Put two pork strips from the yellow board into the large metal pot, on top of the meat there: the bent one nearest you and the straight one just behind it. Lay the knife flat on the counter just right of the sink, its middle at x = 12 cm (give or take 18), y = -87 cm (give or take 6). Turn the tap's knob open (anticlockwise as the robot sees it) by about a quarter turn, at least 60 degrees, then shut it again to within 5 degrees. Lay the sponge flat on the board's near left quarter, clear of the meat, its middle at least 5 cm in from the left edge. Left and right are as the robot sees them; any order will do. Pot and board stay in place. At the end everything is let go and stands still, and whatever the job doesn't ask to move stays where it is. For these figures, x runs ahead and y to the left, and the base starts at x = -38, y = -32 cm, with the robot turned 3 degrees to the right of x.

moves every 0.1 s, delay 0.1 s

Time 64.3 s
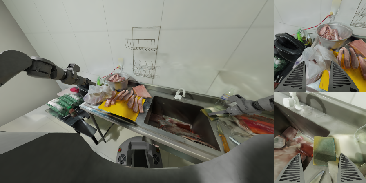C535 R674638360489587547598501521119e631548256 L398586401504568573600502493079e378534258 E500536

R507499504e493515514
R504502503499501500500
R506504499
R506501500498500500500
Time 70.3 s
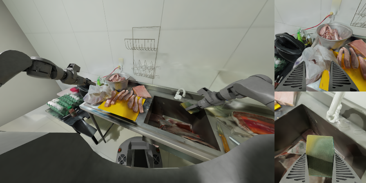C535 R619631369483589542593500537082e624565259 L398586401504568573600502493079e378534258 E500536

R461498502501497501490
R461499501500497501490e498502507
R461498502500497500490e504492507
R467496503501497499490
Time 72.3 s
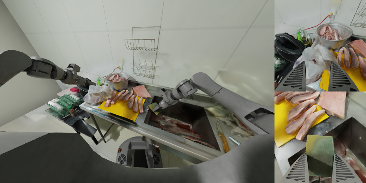C535 R545634369475590536583501555082e609570284 L398586401504568573600502493079e378534258 E500536

R464493512502498501490
R460497508501497501490
R460498506501497501490e487494520
R460497506501497501490e489490521
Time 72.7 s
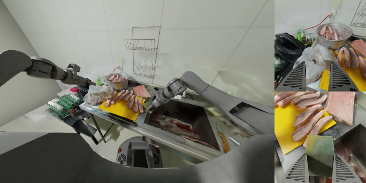C535 R531634372474590536581501558081e603570292 L398586401504568573600502493079e378534258 E500536

R463492512
R462495511502498500490
R460498507501497501490e480493520
R461499508501497500490e483489521
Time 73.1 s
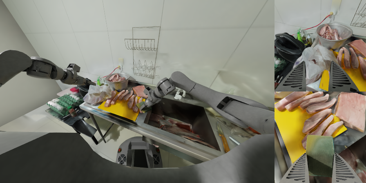C535 R516634373472589535579501561081e596568299 L398586401504568573600502493079e378534258 E500536

R464494514502498500490
R462494513502498500490
R462498510502497500490
R462499509502497500490e478488518
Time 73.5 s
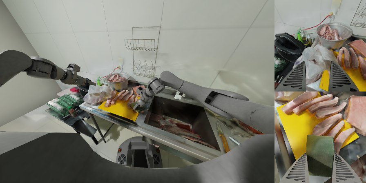C535 R502635375470589534577501564081e588566306 L398586401504568573600502493079e378534258 E500536

R462500508501497500490e479484519
R463494514502498501490
R461496512502498500490
R461499508501497500490
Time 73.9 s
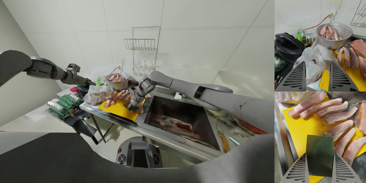C535 R488636377469589533574501567081e578562312 L398586401504568573600502493079e378534258 E500536

R460499507501497500490e469489511
R462500508502497500490e469488510
R462497511502497500490
R462498510502497500490
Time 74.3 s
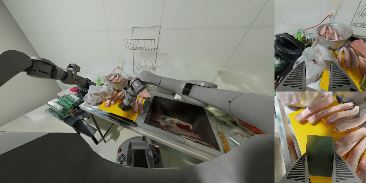C535 R473637379467589531572502570081e566560315 L398586401504568573600502493079e378534258 E500536

R476498507
R479498505
R479500507501499499490
R476499506501498500490
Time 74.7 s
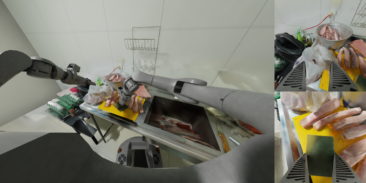C535 R463638381467589531570502571081e557557316 L398586401504568573600502493079e378534258 E500536

R486497506
R490498505
R490500506502499499490
R488499505
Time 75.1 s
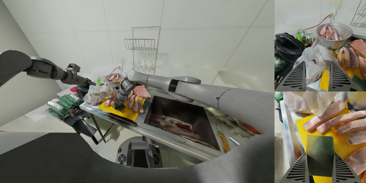C535 R457638381466589530569502573081e550555316 L398586401504568573600502493079e378534258 E500536

R490498505
R492498505
R494499505501499500490
R494499505
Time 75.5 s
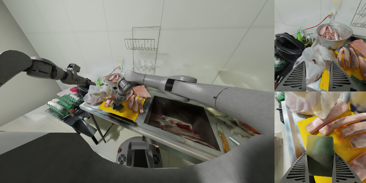C535 R453638382466589530568502573081e546554316 L398586401504568573600502493079e378534258 E500536

R495499506
R494498505
R497498505
R499498505
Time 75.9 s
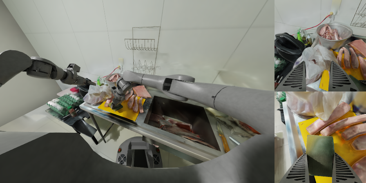C535 R451638382465589529568502574081e544553315 L398586401504568573600502493079e378534258 E500536

R501499505
R501499504
R501499504
R501499504
R501499503
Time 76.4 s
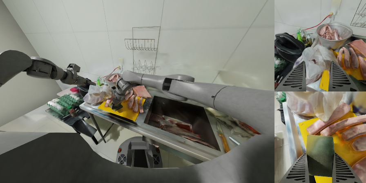C535 R451638382465589530568502574081e543553315 L398586401504568573600502493079e378534258 E500536

R501499502
hold
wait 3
R500508502
R500517504500502499490
